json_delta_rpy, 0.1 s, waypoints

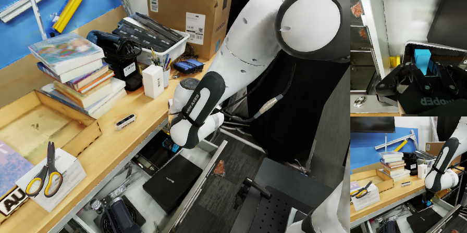R 544 -58 233, 19 3 -98, -8 100 1, 32. Camera 200 377 935, 43 -58 -69, -80 -60 0

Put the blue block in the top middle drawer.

{"arm": {"position": {"x": 2.9, "y": 1.0, "z": 3.8}, "rotation": {"roll": -0.5, "pitch": -0.9, "yaw": -0.5}, "grip": 0.62}}
